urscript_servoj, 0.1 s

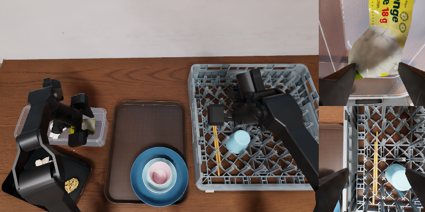R joints 11 89 79 -60 0 14, 340 -182 195, 34 7 -94, -3 -100 -8, 86. L joints 17 119 90 -63 22 -76, 383 300 80, 7 -38 -92, 100 7 5, 61. Camera 61 57 837, 46 -2 -89, -4 -100 0
servoj([0.1971, 1.5463, 1.3729, -1.0471, -0.0017, 0.2419]) # right
rq_move(1) # right
servoj([0.3052, 2.0799, 1.5660, -1.1059, 0.3887, -1.3210]) # left
rq_move(76) # left

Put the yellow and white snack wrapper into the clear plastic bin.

rq_move(0) # right
servoj([0.3052, 2.0885, 1.5489, -1.0790, 0.3889, -1.3212]) # left
rq_move(42) # left
